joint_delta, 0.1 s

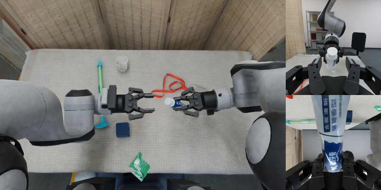R joints 9 15 -29 -139 68 84 -22, 401 -147 188, -7 98 -20, -100 -8 0, 30. L joints 4 7 -9 -151 -97 95 112, 387 -31 229, 5 -100 -1, -100 -5 2, 52. Camera 154 -5 846, 40 1 -92, 2 -100 0

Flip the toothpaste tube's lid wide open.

R501492499494499504505470 L503494495498489501509501
